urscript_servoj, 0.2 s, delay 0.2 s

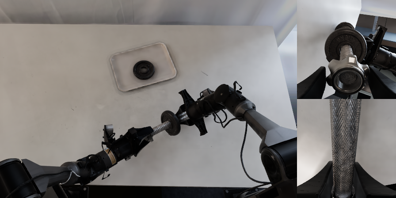R joints 11 100 -57 44 49 47, 281 -84 100, -1 53 -85, -85 -45 -27, 25. L joints -54 85 -9 5 -55 -102, 202 36 147, 53 -78 -32, 30 -18 94, 55. Camera -14 21 930, 41 1 -91, 1 -100 -1
servoj([0.1859, 1.7438, -0.9900, 0.7711, 0.8507, 0.8139]) # right
rq_move(192) # right
servoj([-0.9421, 1.4799, -0.1558, 0.0896, -0.9651, -1.7844]) # left
rq_move(115) # left

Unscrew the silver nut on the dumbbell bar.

rq_move(255) # right
servoj([-0.9315, 1.4775, -0.1572, 0.1028, -0.9556, -1.8180]) # left
rq_move(122) # left
